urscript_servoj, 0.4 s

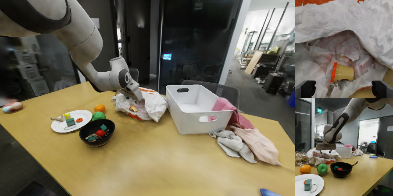R joints 6 37 -3 -102 -14 155 82, 707 35 119, 28 -12 -95, -36 -93 1, 78. Camera 102 -313 477, 83 33 -45, 37 -93 0
servoj([0.1009, 0.6521, -0.0479, -1.7887, -0.2504, 2.7028, 1.4285])
rq_move(0)

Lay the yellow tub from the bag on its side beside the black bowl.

servoj([0.1191, 0.8138, -0.0800, -1.6799, -0.2650, 2.7958, 1.4551])
